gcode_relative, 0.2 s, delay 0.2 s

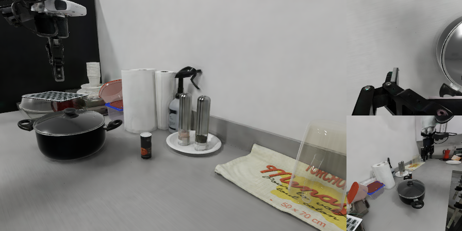R 466 50 298, -4 -4 -100, 23 97 -5, 88. Camera 268 -605 399, 67 68 -31, 71 -70 2

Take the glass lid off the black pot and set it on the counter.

G91 G1 X9.7 Y23.1 Z-10.5 A0.3 B-0.4 C-1.6 S87.8
